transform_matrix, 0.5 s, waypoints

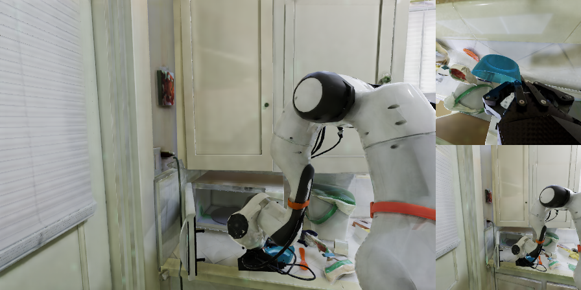R 522 -160 53, 36 -70 -61, 79 58 -21, 7. Camera -71 434 560, 85 -52 -10, -53 -85 -1
matrix: -0.500 0.786 0.364 0.522 0.404 0.583 -0.705 -0.160 -0.766 -0.205 -0.609 0.053; gripper: 0.007

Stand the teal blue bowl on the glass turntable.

matrix: -0.601 0.523 0.604 0.605 0.192 0.829 -0.525 -0.081 -0.775 -0.200 -0.599 0.108; gripper: 0.000
